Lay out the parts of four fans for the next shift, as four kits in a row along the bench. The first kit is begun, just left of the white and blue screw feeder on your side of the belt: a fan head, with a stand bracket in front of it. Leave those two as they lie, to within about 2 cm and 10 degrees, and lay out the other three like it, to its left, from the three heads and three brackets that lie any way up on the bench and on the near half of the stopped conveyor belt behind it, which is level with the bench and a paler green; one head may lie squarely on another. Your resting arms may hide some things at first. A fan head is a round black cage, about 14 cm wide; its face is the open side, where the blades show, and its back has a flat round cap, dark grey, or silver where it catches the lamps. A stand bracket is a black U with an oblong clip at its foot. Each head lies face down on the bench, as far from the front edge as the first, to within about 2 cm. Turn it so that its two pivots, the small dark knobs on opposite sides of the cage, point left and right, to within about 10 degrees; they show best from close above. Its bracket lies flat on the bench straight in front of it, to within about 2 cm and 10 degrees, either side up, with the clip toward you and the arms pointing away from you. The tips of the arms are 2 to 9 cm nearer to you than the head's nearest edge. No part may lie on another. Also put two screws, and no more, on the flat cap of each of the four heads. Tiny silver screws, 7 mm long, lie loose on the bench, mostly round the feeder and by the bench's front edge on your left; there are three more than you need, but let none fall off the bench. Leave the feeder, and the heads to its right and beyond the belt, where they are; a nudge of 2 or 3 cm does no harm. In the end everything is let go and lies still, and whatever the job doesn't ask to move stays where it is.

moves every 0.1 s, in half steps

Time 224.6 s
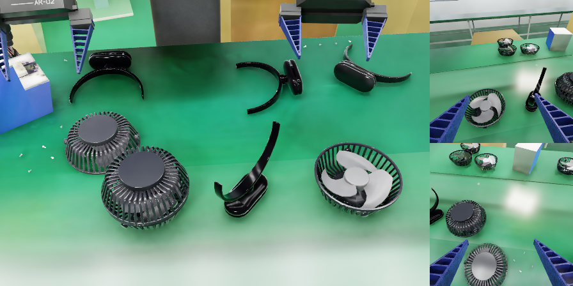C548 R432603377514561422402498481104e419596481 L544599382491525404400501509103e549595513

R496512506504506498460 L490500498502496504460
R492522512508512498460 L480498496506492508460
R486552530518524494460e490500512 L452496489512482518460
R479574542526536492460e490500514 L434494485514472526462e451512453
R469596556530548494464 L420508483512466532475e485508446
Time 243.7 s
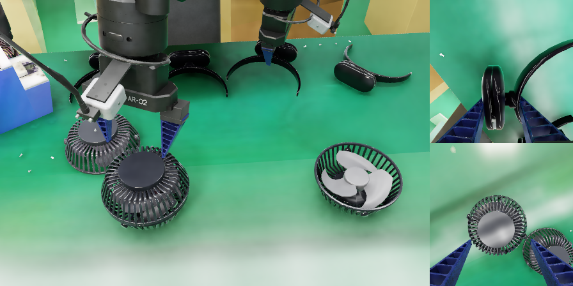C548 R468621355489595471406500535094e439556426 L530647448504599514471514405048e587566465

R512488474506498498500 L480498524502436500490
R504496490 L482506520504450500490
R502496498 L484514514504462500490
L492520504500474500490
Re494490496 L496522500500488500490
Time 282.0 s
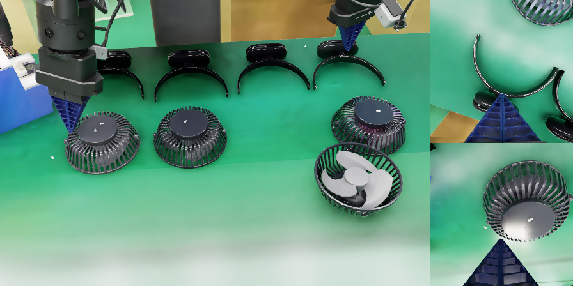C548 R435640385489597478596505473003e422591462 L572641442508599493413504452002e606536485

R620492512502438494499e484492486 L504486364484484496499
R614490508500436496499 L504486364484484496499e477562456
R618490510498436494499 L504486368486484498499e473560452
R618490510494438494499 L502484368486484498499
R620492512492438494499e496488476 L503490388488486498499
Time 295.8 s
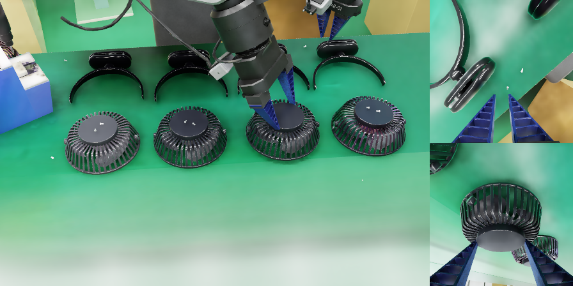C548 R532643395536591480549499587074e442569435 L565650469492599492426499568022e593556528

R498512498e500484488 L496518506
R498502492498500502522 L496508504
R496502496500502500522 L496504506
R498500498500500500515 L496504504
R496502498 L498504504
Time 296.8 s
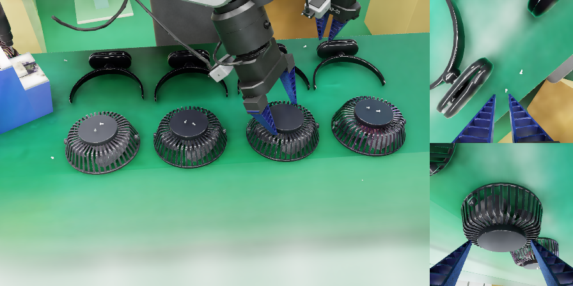C548 R532644394536591480549500587094e442568433 L564652470491599493426498568022e592558528

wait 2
R500492500 L496502502
R500482500 L494504504
R488466496500502502500 L490506504
R474454492500502506500 L490510504
R448452481500500514500 L494508502
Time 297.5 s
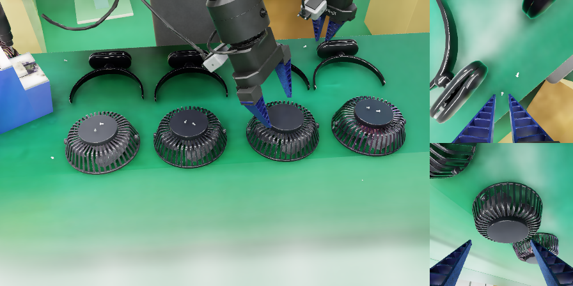C548 R527637393531593480550502587094e439564430 L563653470491599493427498568022e591559529

R428454475500500518500e468458472 L500508500
R410460467500500522500 L502504498
R402466467500500524500
R400468465500502526500 L500500500500500500478
R400466465500500526500 L500500500500500500478
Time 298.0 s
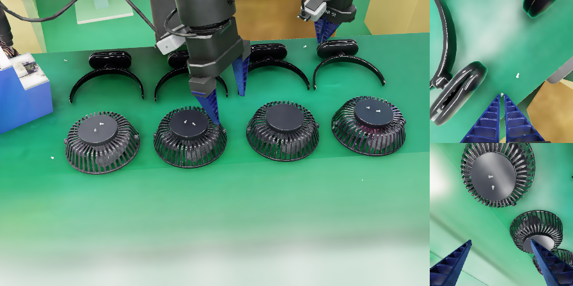C548 R505628386513597480549511586094e431555425 L563654470491599493426498568008e591559529

R412468469500500522500 L500500500500500500492
R420474473500502520500e480490496
R448482483502500512500e490500500
R468492492502502506500
R484496496
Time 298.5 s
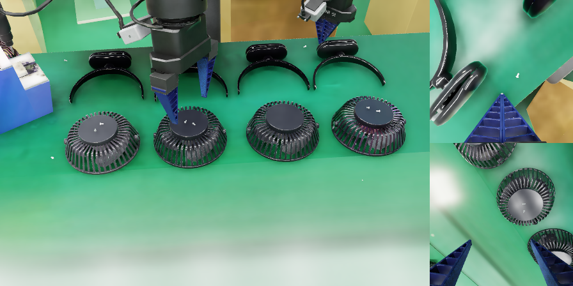C548 R487623379498598481547518586094e426551423 L563654470491599493426498568002e591559529

R496498500
hold
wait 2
L500490500
L500480500
L500458488
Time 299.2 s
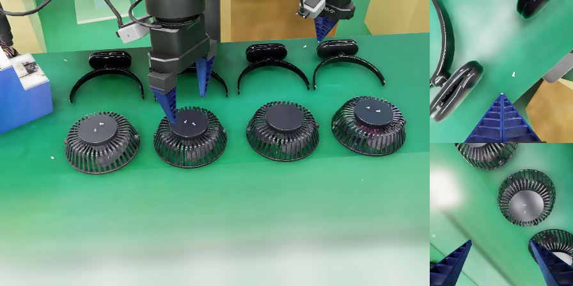C548 R487623379497598481547518586094e426551423 L562651471491599494426497568002e592559527

L498444476
L487448446494500500499
L479456422492500500499
L467472398492502502499
L455486389494502504499
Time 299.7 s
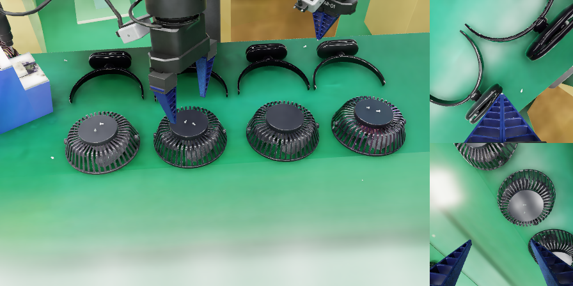C548 R487622379497598481547518586094e426551423 L556641454490599490426499568002e594565514

L454492385494502504499
L454492385494502504499
L453492387494500504499
L455492387494500504499
L455494387494500504499e475508394
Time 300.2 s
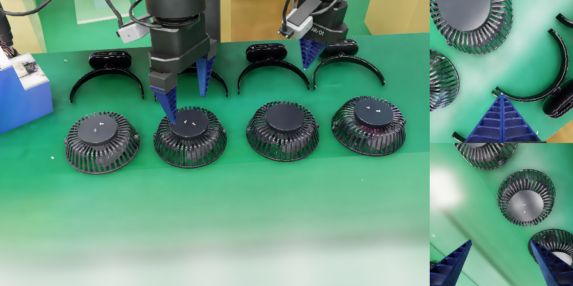C548 R487622379497598481547518586094e426551423 L544639424486598485427500568002e587577486

L455494389496500504499e473498396
L457492389496502502499
L455492389494502504499
L463500404
L471508420498498502499
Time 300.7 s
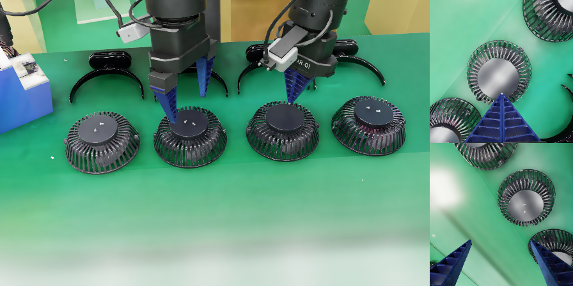C548 R487622379497598481547518586094e426551423 L533638397482597481428500569002e577576464

L483514450
L492516474
L498514492
L498508498
L500506500498500500514
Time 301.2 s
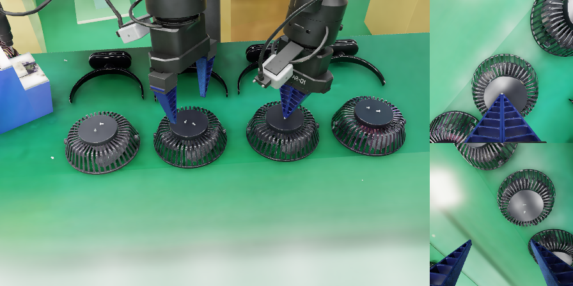C548 R487622379497598481547518586094e426551423 L531641392482596481427500569004e573576460

L500504500498500500512
L500502502500500500507e508494498
hold
hold
hold
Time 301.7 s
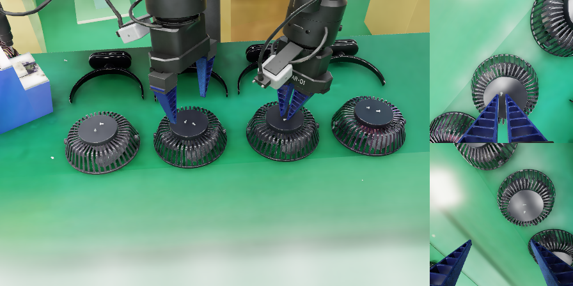C548 R487622379497598481547518586094e426551423 L531641392482596480427501569013e574576460

hold
L500492502
L502484504
L508478524502504498500
L513474540502506496500
L523482568502508494508
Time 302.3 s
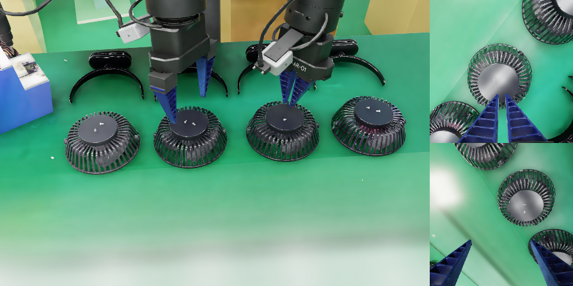C548 R487622379497598481547518586094e426551423 L533638400484597483430501571014e578574463

L529490588504510494508
L533498604506510492505
L535500604506510492500e557472557
L535506606506512492500e557464557
L533514612508514490500
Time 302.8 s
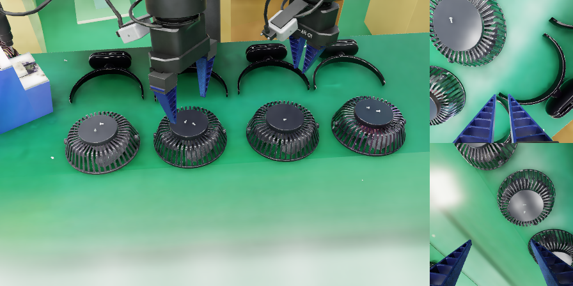C548 R487622379497598481547518586094e426551423 L542638426491599489437503578020e591570478

L530522614510514492500
L533526612510514492500
L532530614510512492500
L528530614510512492500
L527532606510512492500
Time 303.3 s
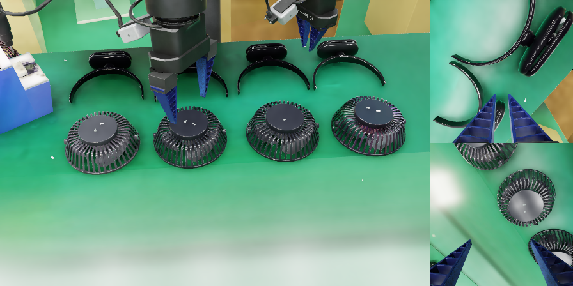C548 R487622379497598481547518586094e426551423 L551645454498600498447501585020e598564495

L525532598510512494500
L519530574508508496500
L513528552506506498500
L506520526
L504514512
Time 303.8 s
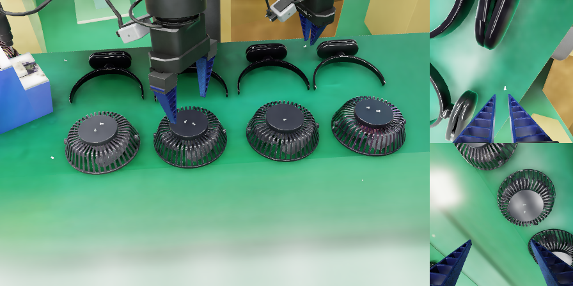C548 R487622379497598481547518586094e426551423 L555652468501600502452499588020e600560503

L500506502
hold
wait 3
L496502504
L492504504
L492508504
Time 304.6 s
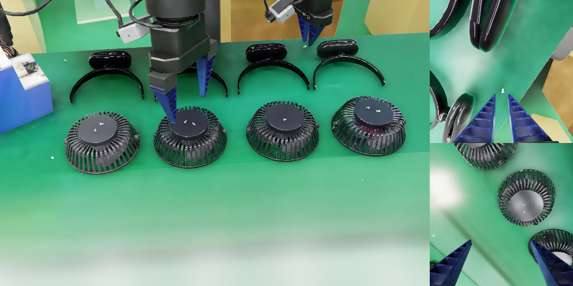C548 R487622379497598481547518586094e426551423 L554653469501600502452498588020e599561503

L492510502
L496508500
L500506500
hold
hold
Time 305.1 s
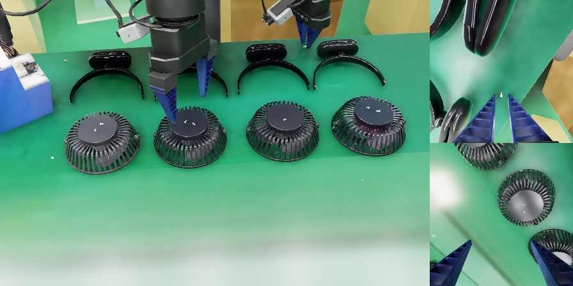C548 R487622379497598481547518586094e426551423 L553654469501600502452498588020e598563503

L500500500500500500480
L498500500500500500480
L498500500500500500492
hold
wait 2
L500492496
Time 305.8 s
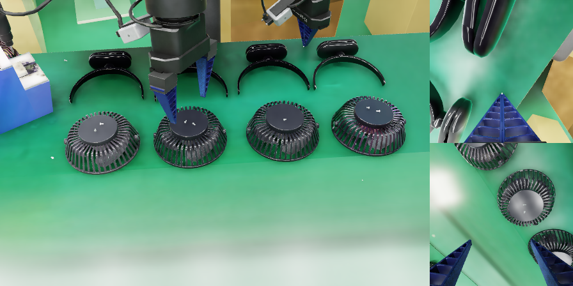C548 R487622379497598481547518586094e426551423 L553654469501600503452498588002e598563503

L498484494
L494474470496496502499
L491466444494492502499
L483466412490488504499
L475472392490484506499
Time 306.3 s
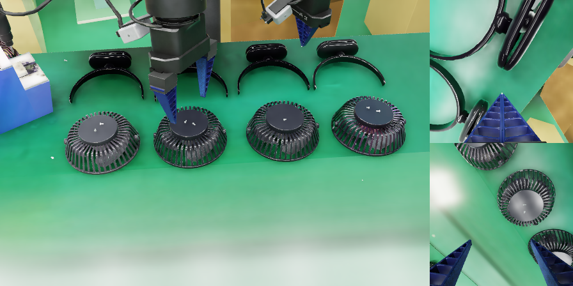C548 R487622379497598481547518586094e426551423 L549648458498600501447498585002e597565496

L478476382490482504499
L476478378488482506499
L476478378490482506499
L478478380490482506499
L474476380490482506499
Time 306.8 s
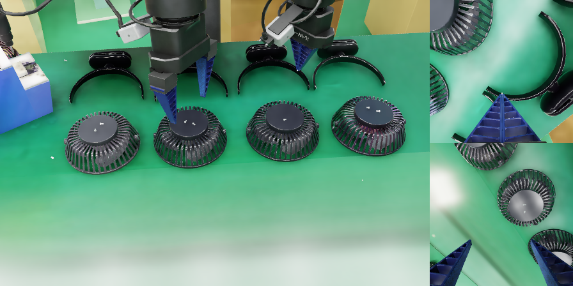C548 R487622379497598481547518586094e426551423 L543644432494600493436501577002e590572480

L476478384492482506499e471498424
L476478382492482508499e471490426
L475482388492484508499
L477490408494486506499
L481496422496488506499
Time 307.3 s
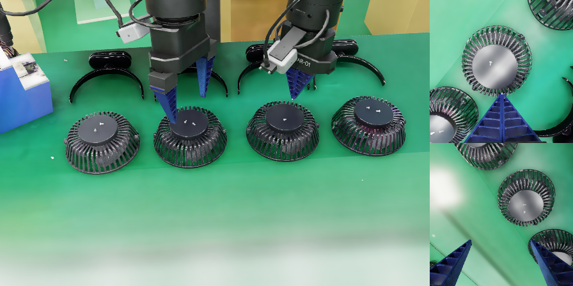C548 R487622379497598481547518586094e426551423 L535640402489598485425502566002e580572462

L489504448496492504499
L496510472
L500510488
L500506496
L498504500500500500514
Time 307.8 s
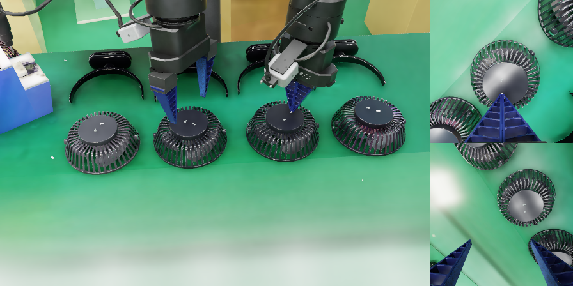C548 R487622379497598481547518586094e426551423 L534641397489598484423502564004e577573459

L498502500500500502512
L498502500500500502508
hold
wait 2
L504488500
L506478500
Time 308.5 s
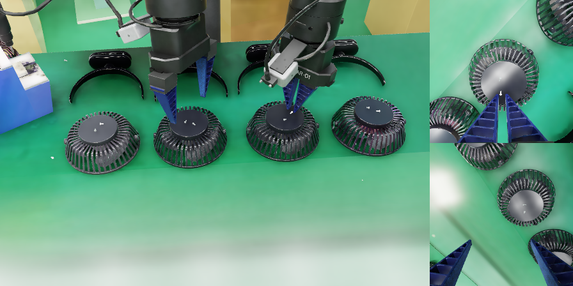C548 R487622379497598481547518586094e426551423 L534641397488598484423501564013e577573459

L524452498
L540432497
L556424493494498500500
L562428497
L548448501e542454511
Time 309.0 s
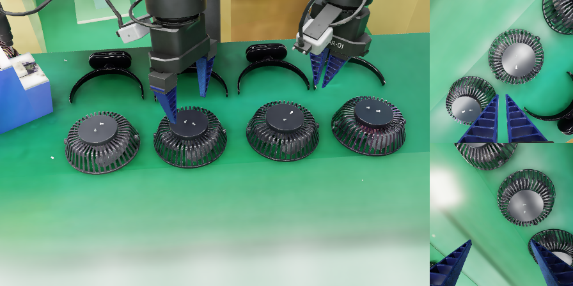C548 R487622379497598481547518586094e426551423 L547625398488598483422502563013e586565462

L530466498e532460504
L512486500
hold
hold
hold
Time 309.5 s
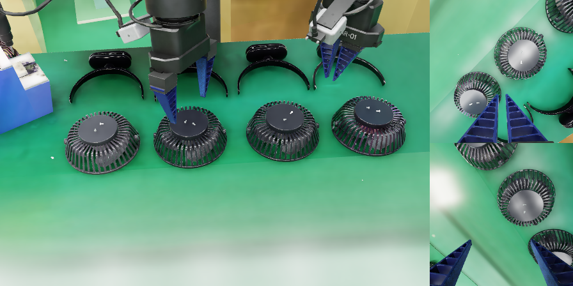C548 R487622379497598481547518586094e426551423 L549622398488598482422502563013e590560462

hold
hold
hold
hold
hold
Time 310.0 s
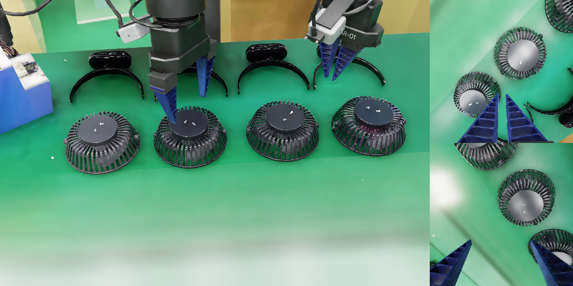C548 R487622379497598481547518586094e426551423 L549622398488598482422502563013e590560462

hold
hold
hold
hold
hold
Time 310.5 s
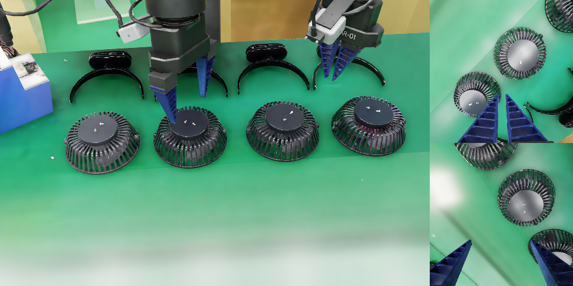C548 R487622379497598481547518586094e426551423 L549622398488598482422502563013e590560462

hold
hold
hold
hold
hold
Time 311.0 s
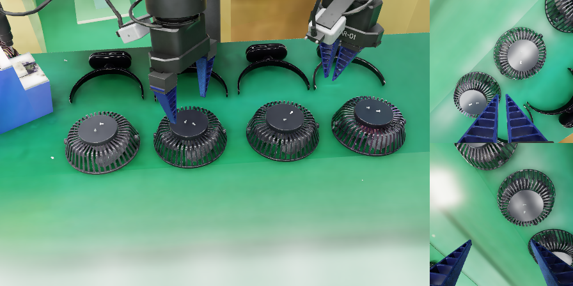C548 R487622379497598481547518586094e426551423 L549622398488598482422502563013e590560462

done
